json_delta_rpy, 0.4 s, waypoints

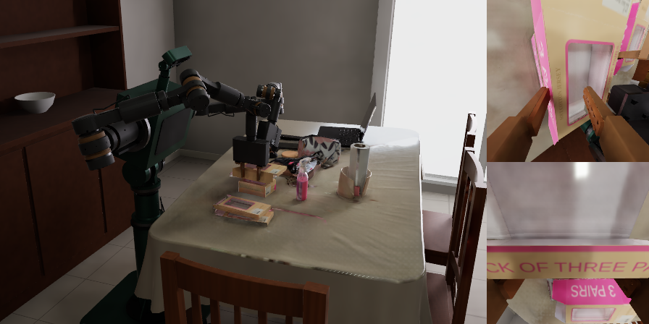R 358 75 84, 0 -1 -100, 99 -17 0, 60. L 377 165 118, -8 -48 -88, -15 -86 48, 32. Camera 961 -1679 819, -32 88 -34, 94 34 0

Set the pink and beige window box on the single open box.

{"right": {"position": {"x": -0.7, "y": 1.9, "z": -16.0}, "rotation": {"roll": 0.8, "pitch": -0.1, "yaw": -0.3}}, "left": {"position": {"x": -0.7, "y": 1.9, "z": -16.0}, "rotation": {"roll": -0.2, "pitch": 0.0, "yaw": 0.0}, "grip": 0.44}}
